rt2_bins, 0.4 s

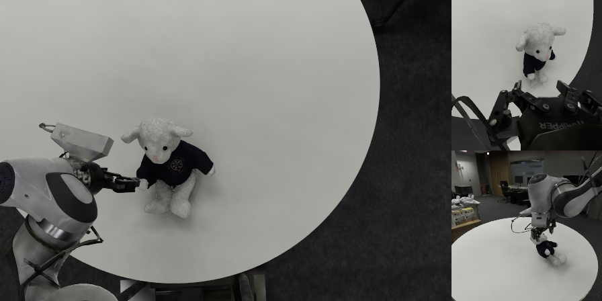R 504 81 221, 8 -36 -93, -33 -89 32, 88. Camera 419 -162 1243, 13 0 -99, -4 -100 0

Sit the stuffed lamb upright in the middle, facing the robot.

1 128 128 128 128 128 128 1
